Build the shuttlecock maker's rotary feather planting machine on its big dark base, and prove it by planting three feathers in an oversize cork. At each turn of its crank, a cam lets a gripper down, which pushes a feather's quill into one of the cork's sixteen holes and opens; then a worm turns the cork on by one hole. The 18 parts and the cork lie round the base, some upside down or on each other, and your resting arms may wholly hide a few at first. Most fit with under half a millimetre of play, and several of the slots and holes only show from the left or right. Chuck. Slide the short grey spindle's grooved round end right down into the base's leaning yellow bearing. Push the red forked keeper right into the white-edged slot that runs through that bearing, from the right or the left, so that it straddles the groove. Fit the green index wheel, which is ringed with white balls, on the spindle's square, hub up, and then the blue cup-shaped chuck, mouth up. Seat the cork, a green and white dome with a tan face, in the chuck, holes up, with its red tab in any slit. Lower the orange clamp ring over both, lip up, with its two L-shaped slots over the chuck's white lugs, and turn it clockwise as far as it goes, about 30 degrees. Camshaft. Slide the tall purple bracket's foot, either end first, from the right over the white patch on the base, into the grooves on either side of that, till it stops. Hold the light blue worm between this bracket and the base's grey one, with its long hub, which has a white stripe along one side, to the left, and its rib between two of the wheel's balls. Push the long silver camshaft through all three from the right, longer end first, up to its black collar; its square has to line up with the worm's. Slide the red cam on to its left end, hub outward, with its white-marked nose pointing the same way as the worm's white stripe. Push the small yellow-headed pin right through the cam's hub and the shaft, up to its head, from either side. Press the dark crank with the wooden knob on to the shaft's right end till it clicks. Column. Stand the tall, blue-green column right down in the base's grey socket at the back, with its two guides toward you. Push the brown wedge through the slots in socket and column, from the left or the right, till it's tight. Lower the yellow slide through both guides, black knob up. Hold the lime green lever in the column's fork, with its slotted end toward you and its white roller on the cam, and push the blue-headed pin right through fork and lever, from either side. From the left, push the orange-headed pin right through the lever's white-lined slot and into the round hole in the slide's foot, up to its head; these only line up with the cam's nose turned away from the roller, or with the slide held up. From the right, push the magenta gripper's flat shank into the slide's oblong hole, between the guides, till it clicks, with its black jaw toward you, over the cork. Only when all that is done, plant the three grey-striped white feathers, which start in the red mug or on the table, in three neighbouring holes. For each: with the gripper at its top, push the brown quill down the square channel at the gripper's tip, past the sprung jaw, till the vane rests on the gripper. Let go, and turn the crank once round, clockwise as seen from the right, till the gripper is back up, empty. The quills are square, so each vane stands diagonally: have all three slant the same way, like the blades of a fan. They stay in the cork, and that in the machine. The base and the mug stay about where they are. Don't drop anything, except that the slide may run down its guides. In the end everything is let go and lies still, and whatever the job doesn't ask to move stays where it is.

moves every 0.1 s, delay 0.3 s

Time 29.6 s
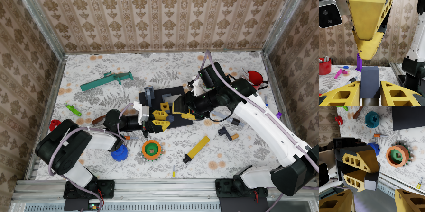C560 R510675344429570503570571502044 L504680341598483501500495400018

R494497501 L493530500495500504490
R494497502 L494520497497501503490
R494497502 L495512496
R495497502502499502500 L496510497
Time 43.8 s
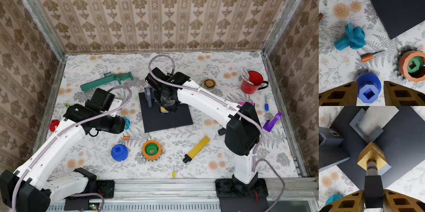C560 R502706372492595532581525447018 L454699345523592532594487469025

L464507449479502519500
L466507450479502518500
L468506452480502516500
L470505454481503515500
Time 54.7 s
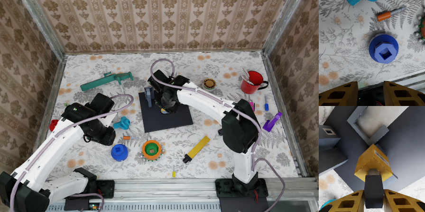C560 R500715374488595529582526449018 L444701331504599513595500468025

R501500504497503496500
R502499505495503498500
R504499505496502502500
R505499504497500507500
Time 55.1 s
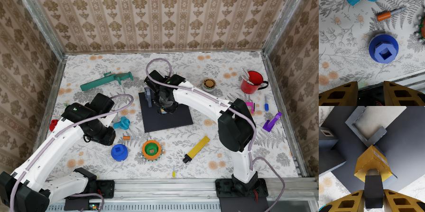C560 R500714375494596528583521448018 L444701331504599513595500468025

R505499504498500507500
R505502503501500506500
R505504502505500504500
R506507500507500504500
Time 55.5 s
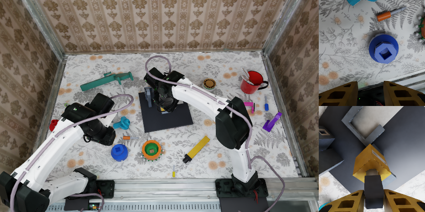C560 R500715375493597523583518447018 L444701331504599513595500468025

R506504499507500503500
R504498499507501501500
R502499499506502497500
R503500499505503495500
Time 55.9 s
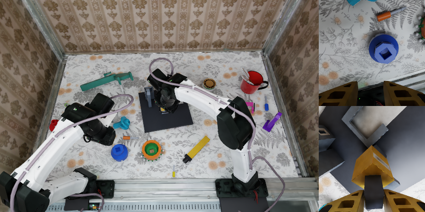C560 R500718375488596525582524448018 L444701331504599513595500468025

R504503500504503494500
R503505501503504493500
R504507503500504493500
R506509505498504494500
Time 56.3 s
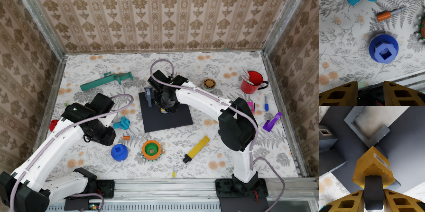C560 R500718375487595527582525449018 L444701331504599513595500468025

R508511503497503496500
R509513503497502498500
R509516501
R510518499499502499500
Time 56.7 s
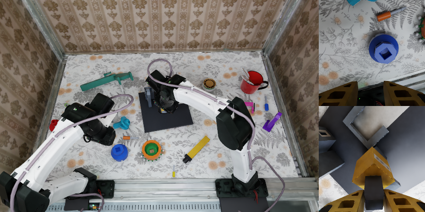C560 R500718376491596526583522448018 L444701331504599513595500468025

R500500500500500500500
hold
hold
hold
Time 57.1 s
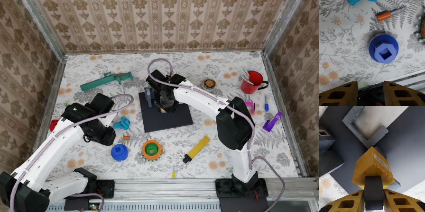C560 R500718376490596526583522448018 L444701331504599513595500468025

R500499499500500500522
R501498498499500500522
R503491494498499499513
R506484490498498498500
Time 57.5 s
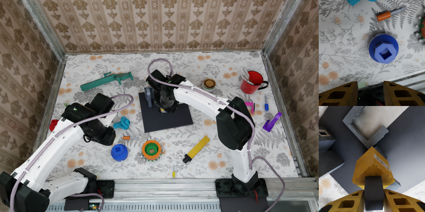C560 R500718376490596526583522448022 L444701331504599513595500468025

R512476489497494498500
R518471489496490497500
R529469494496484498496
R537467499497478498500
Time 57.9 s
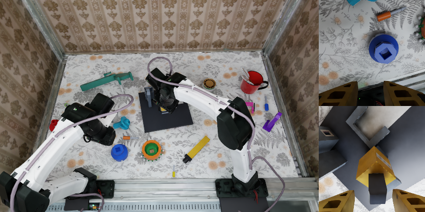C560 R500715376490596526583522449039 L444701331504599513595500468025

R542472502498474499500
R540476503499471500500
R534483503500470501500
R531489502500469502500
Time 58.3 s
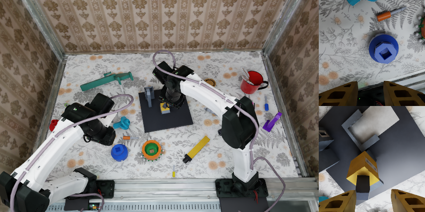C560 R508710377491597520590517460036 L444701331504599513595500468025

R529495501500469502500
R528500499500468502500
R526502499501469503500
R524503499503468504500
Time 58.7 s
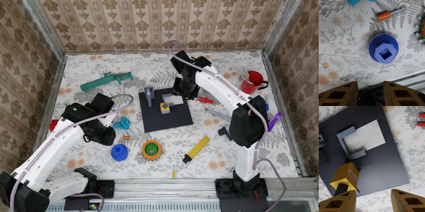C560 R519707383486597518597517483036 L444701331504599513595500468025

R523503500504469505500
R521503501506469505500
R518502504508469507500
R517503505509469507500
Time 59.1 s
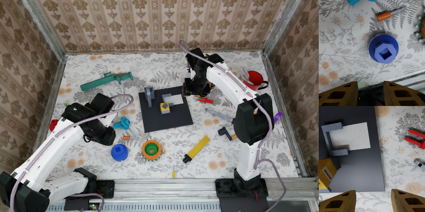C560 R530710385483598511598516508036 L444701331504599513595500468025

R516503505510470508500
R515505505511470508500
R514507504512471508500
R513507505512471508500
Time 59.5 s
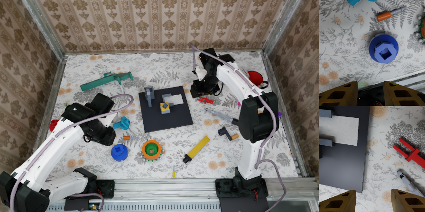C560 R538714387477597509592519534036 L444701331504599513595500468025

R513507505513471508500
R512508506514471508500
R511512504514472507500
R510514503514472507500
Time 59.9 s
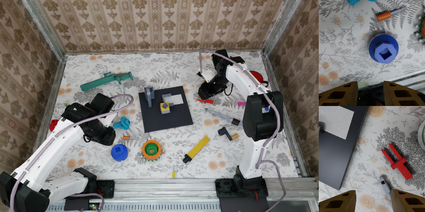C560 R546717389470595509580519557036 L444701331504599513595500468025

R509516503514472507500
R509517504514473507500
R503515502510480506500
R501516499509483506500
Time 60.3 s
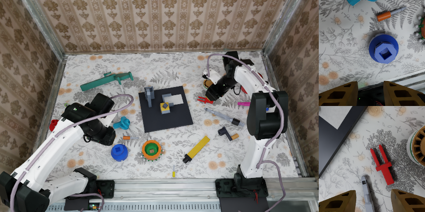C560 R552720391464592513563514577036 L444701331504599513595500468025

R499515498507485506500
R500515497506487506500
R501513498505490505500
R499513496504491505500
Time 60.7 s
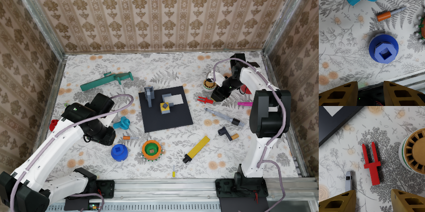C560 R556723393460590516547506588036 L444701331504599513595500468025

R496514495502492505500
R496515495502493505500
R496516495501494505500
R497515494501495505500
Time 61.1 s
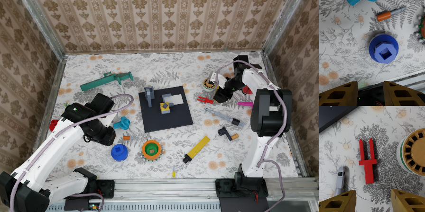C560 R559725394458589517539501592036 L444701331504599513595500468025

R495511494500496505500
R494509493499497505500
R493507493499498505500
R493507493499498505500
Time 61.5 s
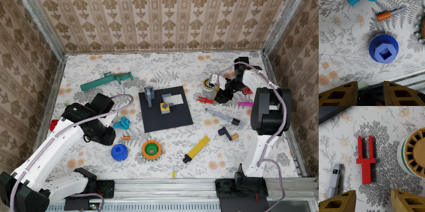C560 R560728394457589517534498594036 L444701331504599513595500468025

R493507493499499505500
R493507493498499505500
R495505494498500504500
R496502497499500503500
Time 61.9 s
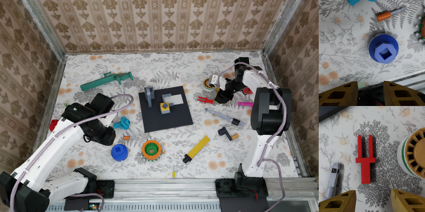C560 R560728394456588517532498595036 L444701331504599513595500468025

R498501498
hold
hold
hold
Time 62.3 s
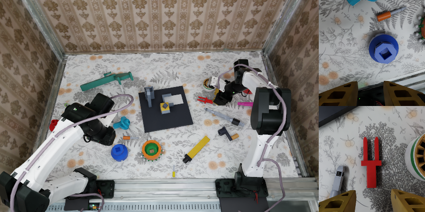C560 R558730393453587516532500595036 L444701331504599513595500468025

hold
R496507502
R493512505500502499500
R492514505
R491513503
